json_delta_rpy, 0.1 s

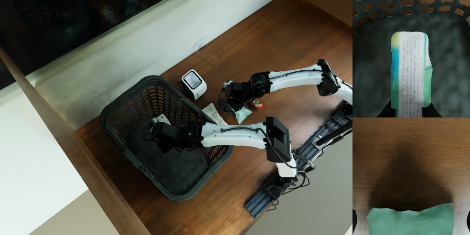R 392 152 26, 35 0 -94, 3 -100 1, 100. L 429 548 141, 57 9 -81, 5 -100 -7, 17. Camera 121 720 1011, 35 -28 -89, -64 -77 -1

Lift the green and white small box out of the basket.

{"right": {"position": {"x": -2.2, "y": -1.2, "z": 5.3}, "rotation": {"roll": -0.2, "pitch": 0.2, "yaw": 0.0}, "grip": 1.00}, "left": {"position": {"x": -2.5, "y": -4.5, "z": 12.0}, "rotation": {"roll": 0.7, "pitch": -1.2, "yaw": -0.7}, "grip": 0.12}}
